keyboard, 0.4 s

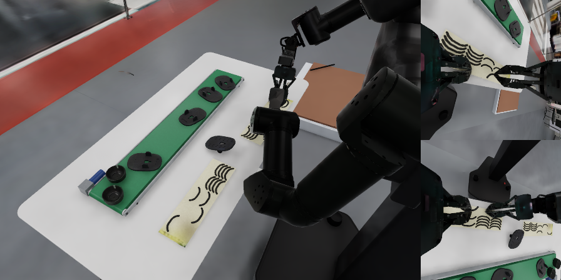R 273 734 906, -16 89 -43, -93 1 37, 4. L 237 784 830, 16 71 68, 97 0 -23, 0. Camera 799, 0 72 70, 100 0 0

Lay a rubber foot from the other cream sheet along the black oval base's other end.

R> r1 x4 L> a1 r2 w1
